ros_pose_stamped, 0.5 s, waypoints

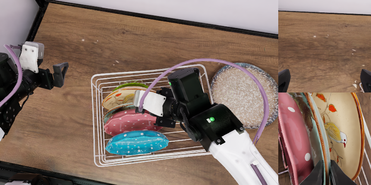R 307 -2 178, 21 59 -78, 97 -2 24, 7. L 383 321 188, 82 -14 -55, -9 -99 11, 88. Camera 151 1 758, 31 6 -95, 18 -98 0
right_pose: {position: {x: 0.3066, y: -0.0025, z: 0.1783}, orientation: {x: -0.647, y: -0.687, z: -0.302, w: 0.135}}
right_gripper: {position: 0.0068}
left_pose: {position: {x: 0.3830, y: 0.3212, z: 0.1885}, orientation: {x: 0.882, y: -0.016, z: 0.466, w: 0.072}}
left_gripper: {position: 0.0878}

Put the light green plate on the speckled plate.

right_pose: {position: {x: 0.2919, y: -0.0065, z: 0.2189}, orientation: {x: -0.620, y: -0.691, z: -0.360, w: 0.098}}
right_gripper: {position: 0.0000}
left_pose: {position: {x: 0.3830, y: 0.3212, z: 0.1887}, orientation: {x: 0.881, y: -0.015, z: 0.467, w: 0.072}}
